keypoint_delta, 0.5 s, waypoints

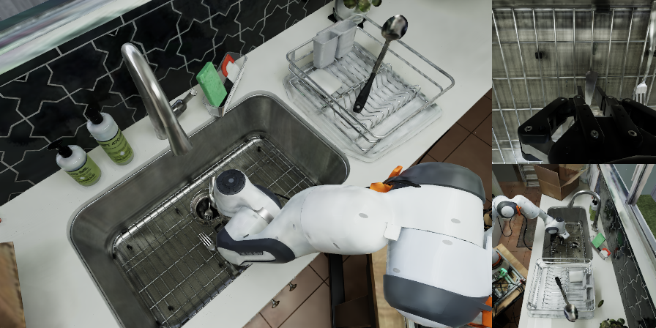R -38 991 304, 1 100 0, -79 1 -61, 26. Camera 1043, 0 88 47, 100 1 0

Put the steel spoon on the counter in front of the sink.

R492512505490500493506499505
